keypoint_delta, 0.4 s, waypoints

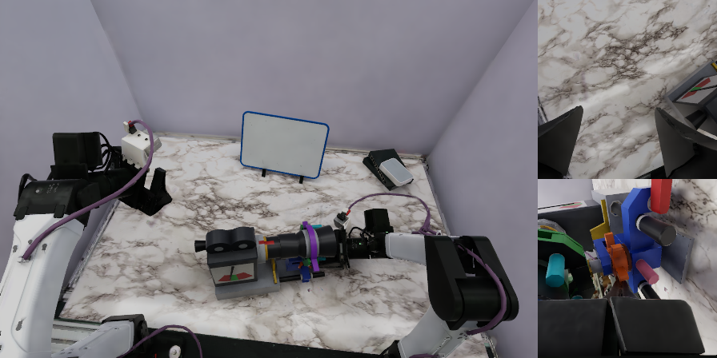R 153 735 308, -93 34 11, 35 94 -1, 0. L -250 524 390, 40 60 70, 87 1 -50, 82. Camera 810, 2 78 63, 100 -3 0

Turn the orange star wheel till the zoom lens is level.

R498501488499499495499499494 L501500500496501502503501498
